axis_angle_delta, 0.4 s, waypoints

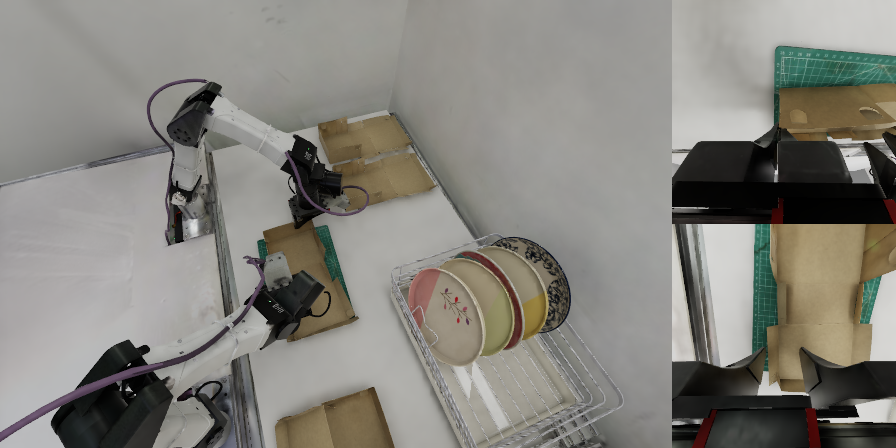R 212 -101 49, -1 60 -80, 100 3 1, 55. L 300 126 55, -1 -5 -100, 5 -100 5, 2. Camera 253 -375 825, 16 51 -84, 95 -30 0

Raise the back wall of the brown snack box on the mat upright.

right position: -0.5 -0.7 -1.5; rotation: -0.89 0.24 0.38 1.1; gripper: 5.5
left position: 0.0 0.0 0.0; gripper: 0.0
